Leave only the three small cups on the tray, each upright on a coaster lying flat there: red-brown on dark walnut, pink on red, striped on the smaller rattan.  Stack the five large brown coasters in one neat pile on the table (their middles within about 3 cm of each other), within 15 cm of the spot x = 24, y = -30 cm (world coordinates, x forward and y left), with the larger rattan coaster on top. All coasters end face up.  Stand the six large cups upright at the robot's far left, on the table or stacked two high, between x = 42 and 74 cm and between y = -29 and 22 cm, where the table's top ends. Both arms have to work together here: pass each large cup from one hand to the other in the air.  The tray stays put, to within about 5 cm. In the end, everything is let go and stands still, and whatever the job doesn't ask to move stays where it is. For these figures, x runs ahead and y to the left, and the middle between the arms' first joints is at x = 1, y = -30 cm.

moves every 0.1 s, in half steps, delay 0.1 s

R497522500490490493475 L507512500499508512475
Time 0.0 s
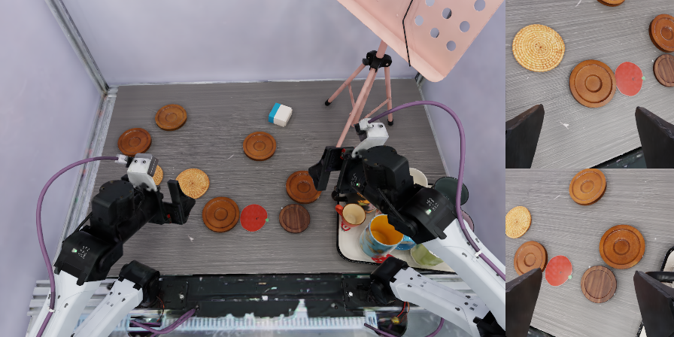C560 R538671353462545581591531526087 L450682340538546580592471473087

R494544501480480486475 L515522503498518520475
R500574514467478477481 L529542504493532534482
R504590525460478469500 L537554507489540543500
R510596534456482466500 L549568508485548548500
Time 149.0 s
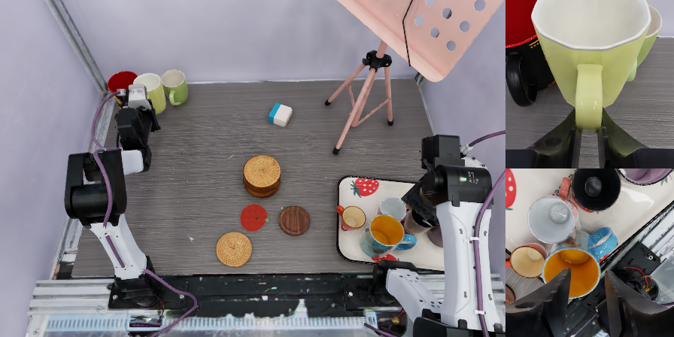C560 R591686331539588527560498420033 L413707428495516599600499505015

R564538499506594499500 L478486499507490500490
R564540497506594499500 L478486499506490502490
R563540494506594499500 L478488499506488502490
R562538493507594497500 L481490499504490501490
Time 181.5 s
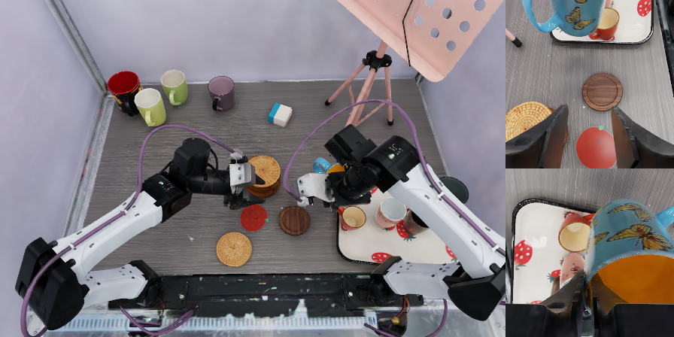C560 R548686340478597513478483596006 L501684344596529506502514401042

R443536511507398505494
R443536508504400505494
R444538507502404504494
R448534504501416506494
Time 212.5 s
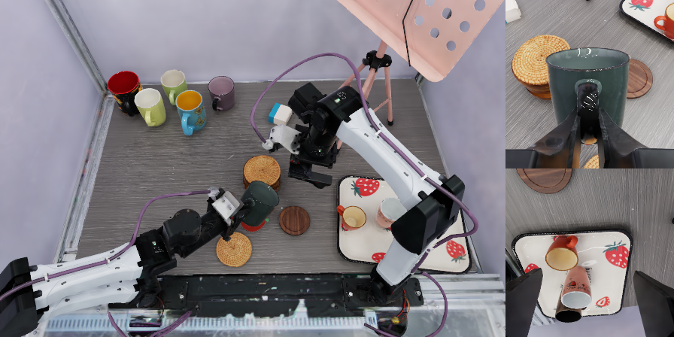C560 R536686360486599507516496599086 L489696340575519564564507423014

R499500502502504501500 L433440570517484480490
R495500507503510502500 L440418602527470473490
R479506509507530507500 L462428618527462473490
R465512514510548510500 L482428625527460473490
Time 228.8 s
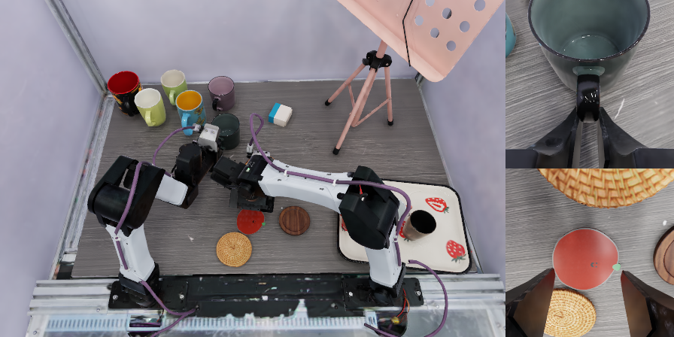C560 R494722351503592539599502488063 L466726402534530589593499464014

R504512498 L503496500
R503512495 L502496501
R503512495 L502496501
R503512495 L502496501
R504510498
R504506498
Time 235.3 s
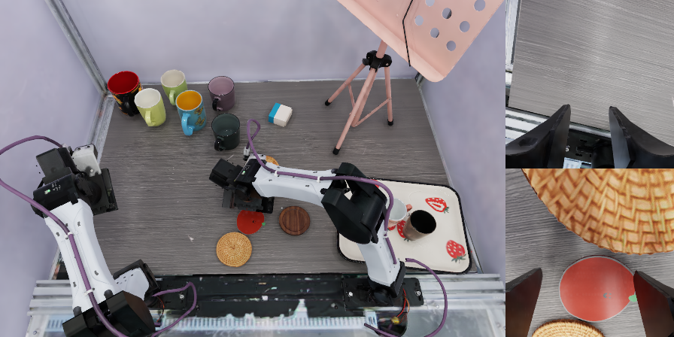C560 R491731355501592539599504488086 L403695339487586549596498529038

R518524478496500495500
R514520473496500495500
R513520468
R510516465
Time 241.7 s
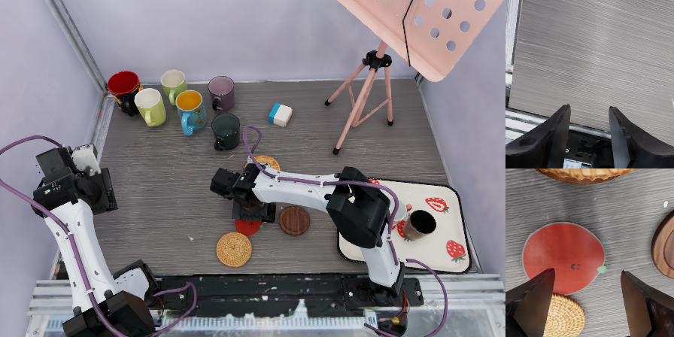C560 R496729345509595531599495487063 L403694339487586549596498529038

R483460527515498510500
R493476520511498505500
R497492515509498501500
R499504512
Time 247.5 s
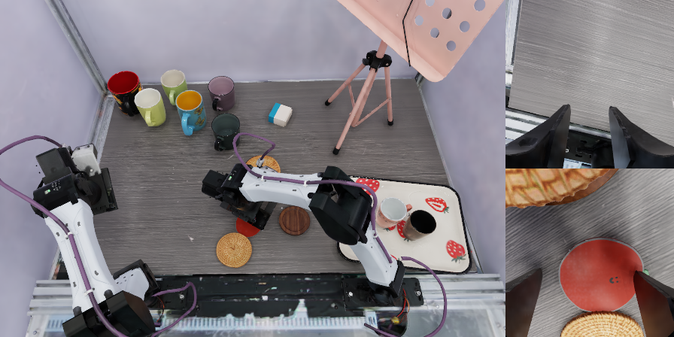C560 R490733348518593532586501449086 L403694339487586549596498529038

R509484504497496498500
R511484515499496502500
R513484527501496506500
R515484530503496507500
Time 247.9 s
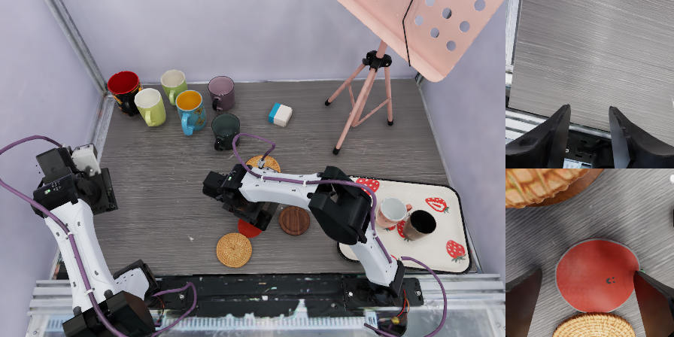C560 R492734347521593530586497449086 L403694339487586549596498529038

R523486536503498507500
R520492534503500507500
R514498532503502507500
R509502526504502505500
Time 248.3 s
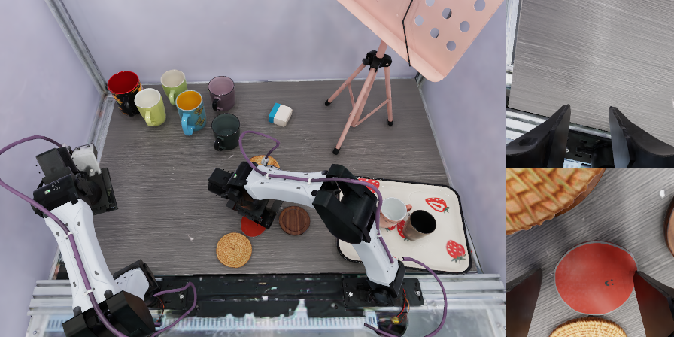C560 R495734349520593530586497450086 L403694339487586549596498529038

R507506522
R504506518
R505506513503504502500
R501508508
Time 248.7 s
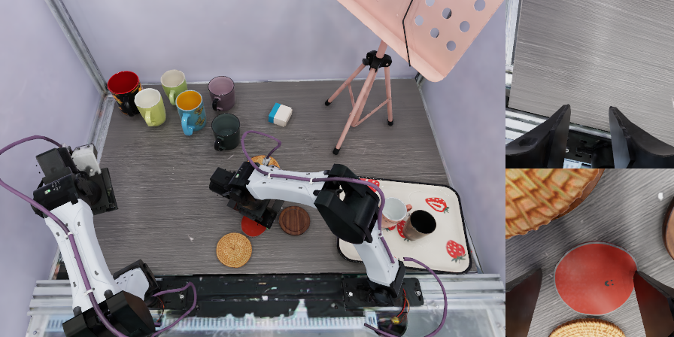C560 R495734349519593530586498450086 L403694339487586549596498529038

R500508503
R499510502502502501500
R498512499
R499512502
R499512502
R499510502
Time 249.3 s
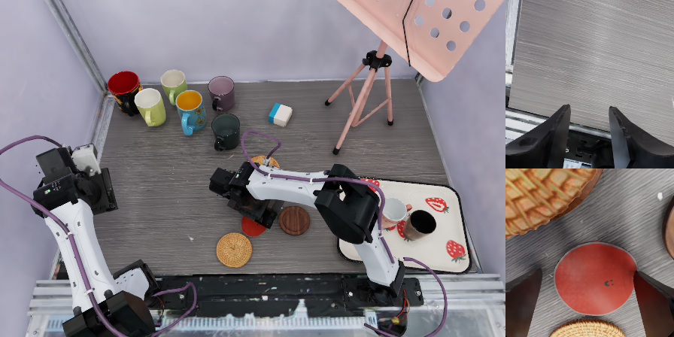C560 R495734349519593530586498449086 L403694339487586549596498529038

R499512502
R499512502
R499510502
R499512502
R499512502
R499510502
R499512502
R499512502
R499512502
R500512500
R499504502
R499494502
R499486502
R499478502
R499470502
R495462504
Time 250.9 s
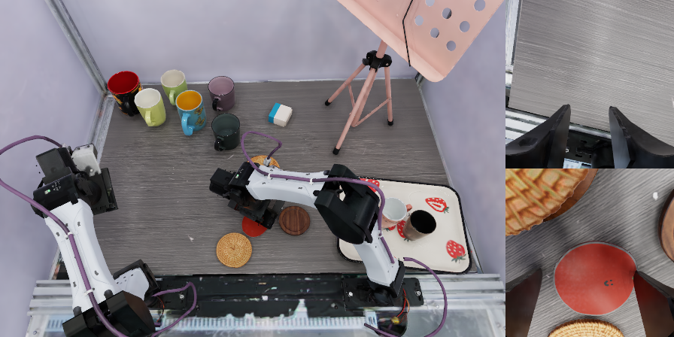C560 R496734348521593530586497449086 L403694339487586549596498529038

R491464506501498506500
R489464509503496507500
R490466517504496508500
R493468524503494510500
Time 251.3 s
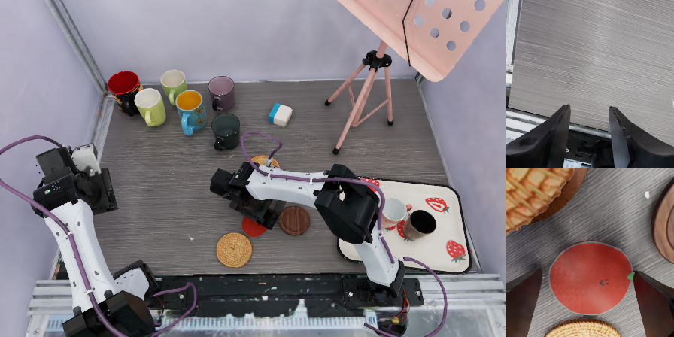C560 R497733348522593529585496448086 L403694339487586549596498529038

R499470529503494510500
R502472531503494510500
R511474533504498508500
R519476536504502508500
R515476530504502508500
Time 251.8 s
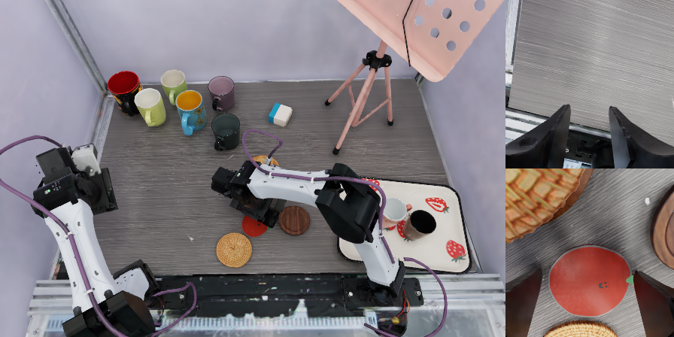C560 R498733349522593529586495450086 L403694339487586549596498529038

R510476527505500506500
R503476524505500506500
R501476523505498506500
R501474523505498506500
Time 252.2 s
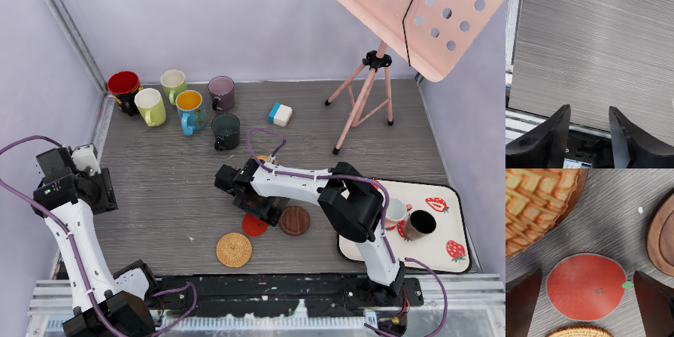C560 R499733350522593528586496449086 L403694339487586549596498529038

R501474523505498506500
R500476520505500506500
R496476517505500506500
R490478510507500507500
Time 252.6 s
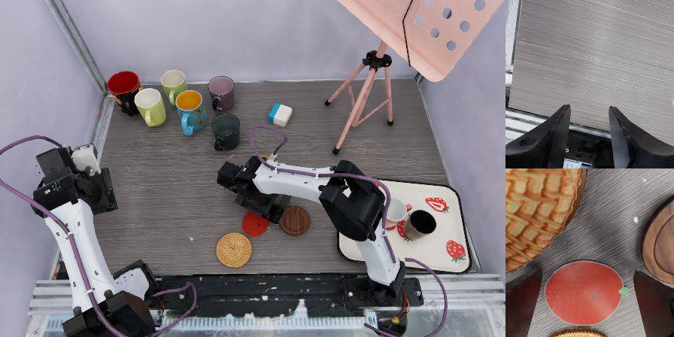C560 R501733351522593528586495449086 L403694339487586549596498529038

R487478508507498507500
R487482508505500506500
R489490505
R490498503
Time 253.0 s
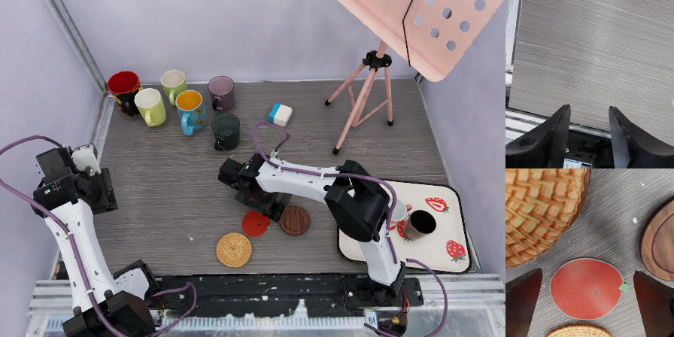C560 R501731352520593529586498449086 L403694339487586549596498529038

R490500503
R490500503
R492500501
R493500503
R493500503
R495502504
R497502500
R500506500
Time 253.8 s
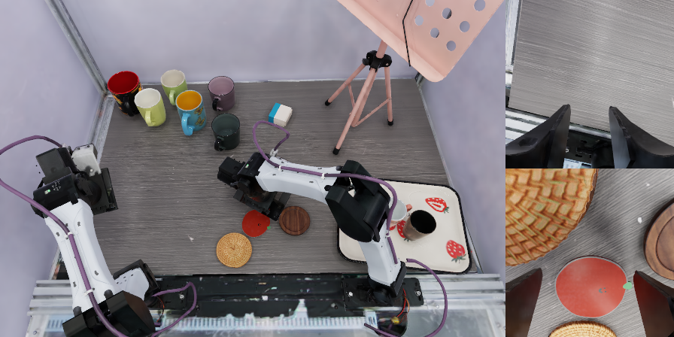C560 R500730353519593530586499449086 L403694339487586549596498529038

R501506498
R503506500
R501506498
R501506498
R501506498
R503504500
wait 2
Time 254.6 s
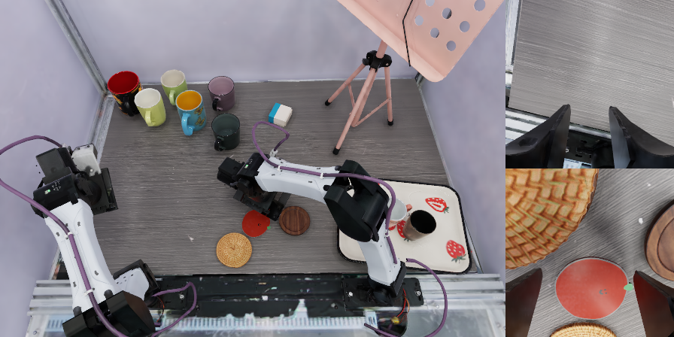C560 R500730353519593530586499449086 L403694339487586549596498529038

hold
R496502492502500501500
R492502487502502504500
R493504483
R493506475
R500510476
R506514477500498500500
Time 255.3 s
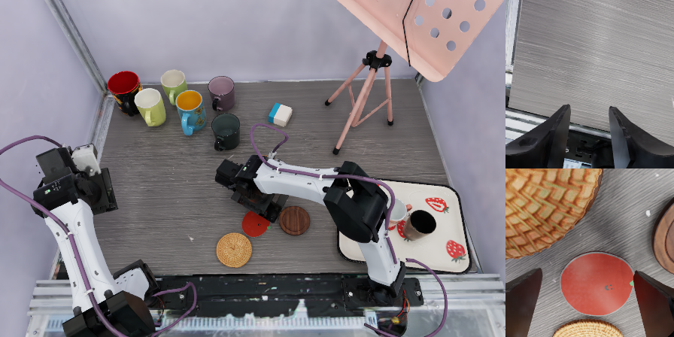C560 R498731352518593531585501448086 L403694339487586549596498529038

R509516484
R509514487
R507510490
R508512489
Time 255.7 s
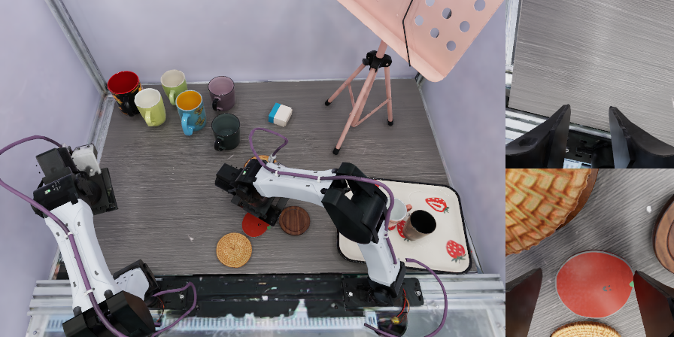C560 R498732351518593531585501448086 L403694339487586549596498529038

R508512489
R508512489
R509512487498498496500
R512512487
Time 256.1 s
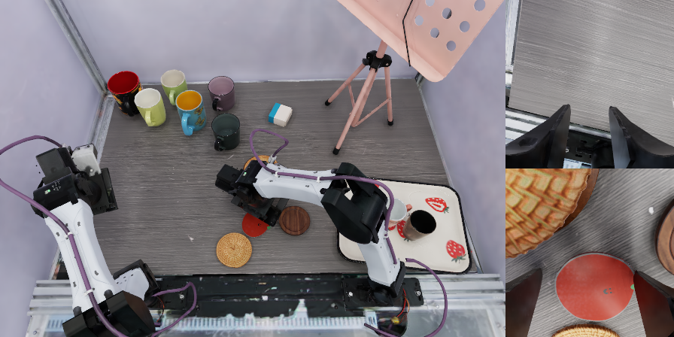C560 R498733351517593531585502448086 L403694339487586549596498529038

R512512487
R512512487
R512512487
R512512487
R509510487
R507508490
R509508491
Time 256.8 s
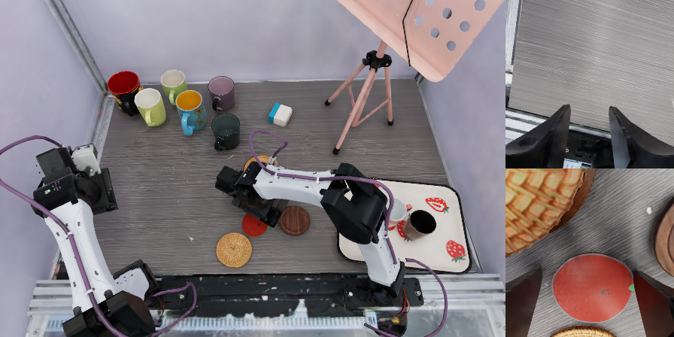C560 R498734350518593532586501448086 L403694339487586549596498529038

R509510491
R509510491
R509510491
R509510491
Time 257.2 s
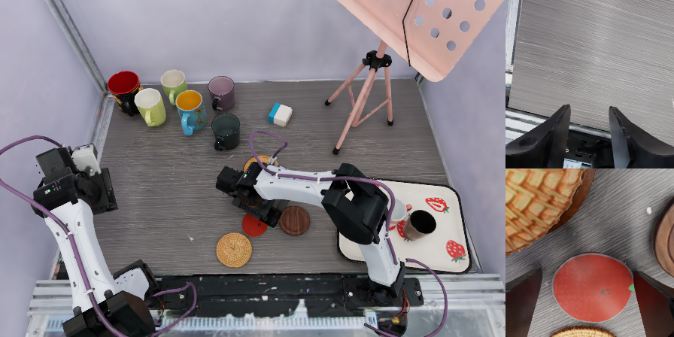C560 R498734350517593533586502448086 L403694339487586549596498529038

R507510490
R507510490
R509510491
R509510491
R511510488495498494500
R515512486491498491500
R512512487491498491500
R511512488493498493500
R510512490493498493500
R510512490493498493500
R510512490493498493500
R510512490493498493500
R511512488493498493500
R510510490493498493500
R510510490493500493500
R508510489495500494500
R507510490493500495500
R507510490493500495500
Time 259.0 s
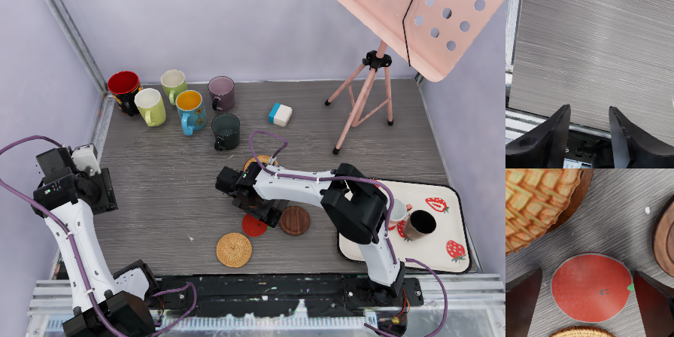C560 R498734350518593532586501449086 L403694339487586549596498529038

R506510492495500497500
R506508492495500497500
R506508492495500497500
R506508492495500497500
R506508492
R506508492
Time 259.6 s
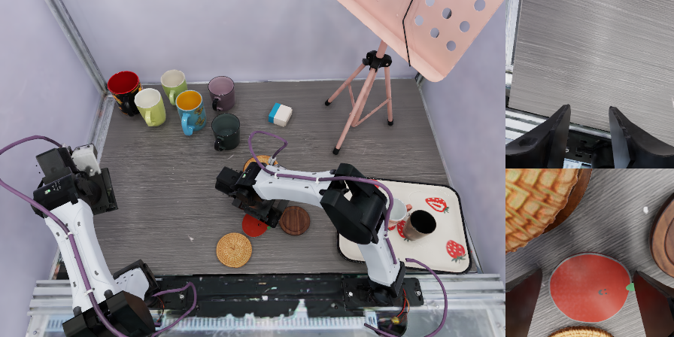C560 R499734350519593532586500449086 L403694339487586549596498529038

R505508493
R505508493
R505508493
R505508493
R505508493
R505510493
R505512493
R503512492
R503512492
R503512492
R505512493
R505512493
R503512492
R505512493
R503512492
R503512492
R505512493
R505512493
R503512492
R503512492
R503512492496500499494
R505512493496500499494
R503512492496500499489
R503512492496500499489
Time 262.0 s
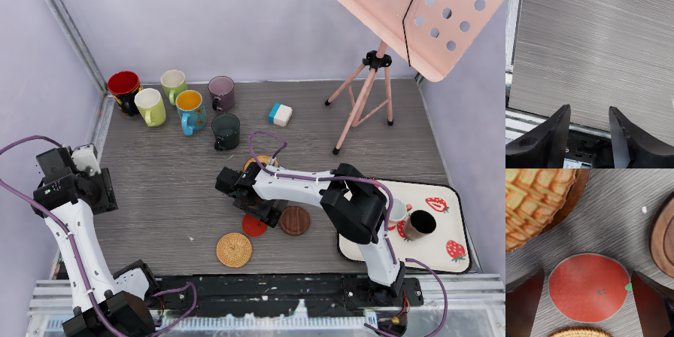C560 R499734350519593532586500449081 L403695339487586549596498529038

R503512492496500499489
R503512492496500499489
R505512493497500498494
R505512493497500498494
